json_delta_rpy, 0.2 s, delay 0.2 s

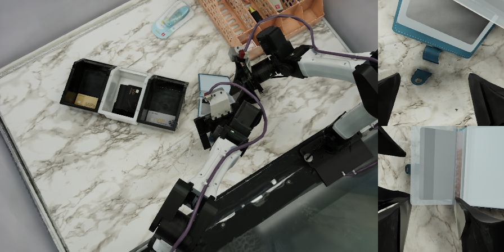R 274 -112 77, 13 91 -40, 82 -33 -47, 56. L 218 -20 43, 56 -10 -82, -16 -99 1, 87. Camera 49 195 1062, 22 -14 -97, -53 -85 0

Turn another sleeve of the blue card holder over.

{"right": {"grip": 0.18}, "left": {"rotation": {"roll": -0.1, "pitch": 0.0, "yaw": -0.1}, "grip": 1.00}}
